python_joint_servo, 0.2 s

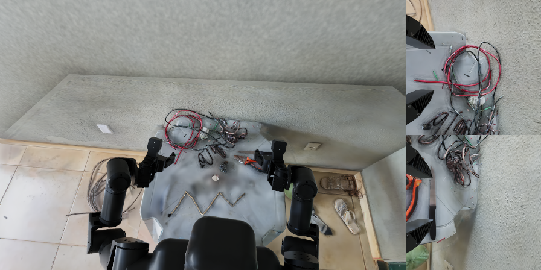R joints -20 -18 -5 -120 -94 86 -73, 507 -222 162, 72 4 -69, 4 -100 -2, 66. L joints -14 31 8 -126 94 88 56, 469 238 148, 69 -16 -71, -23 -97 0, 66. Camera 52 50 1183, 45 2 -89, 8 -100 2
right.servo_j([-0.344, -0.306, -0.086, -2.092, -1.641, 1.505, -1.269])
right.gripper.move(0.066)
left.servo_j([-0.239, 0.537, 0.140, -2.203, 1.633, 1.538, 0.972])
left.gripper.move(0.066)

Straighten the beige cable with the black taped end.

right.servo_j([-0.402, -0.585, 0.186, -2.047, -2.065, 1.138, -1.586])
right.gripper.move(0.058)
left.servo_j([-0.267, 0.740, 0.006, -2.135, 2.052, 1.423, 1.264])
left.gripper.move(0.058)
